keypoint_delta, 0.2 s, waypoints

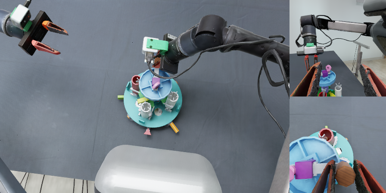R 39 742 312, -51 86 7, 12 -1 99, 21. L -212 604 305, 90 -13 -40, -41 -1 -91, 46. Camera 1027, 0 96 26, 100 0 0

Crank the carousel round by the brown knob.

R511500500503502509501502488 L500500500499500496502500504
